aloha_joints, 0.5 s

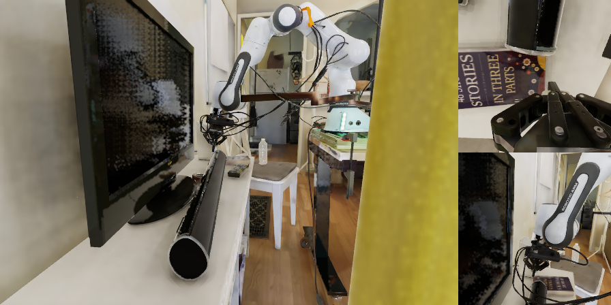R joints 12 48 -10 -113 24 170 62, 614 -6 74, 16 -2 -99, 97 20 15, 0. Camera 403 1216 319, 10 -97 -21, -99 -10 0
[0.206, 0.841, -0.170, -1.979, 0.418, 2.969, 1.075, 0.00]

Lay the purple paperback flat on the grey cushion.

[0.219, 0.946, -0.183, -1.862, 0.418, 2.964, 1.093, 0.00]
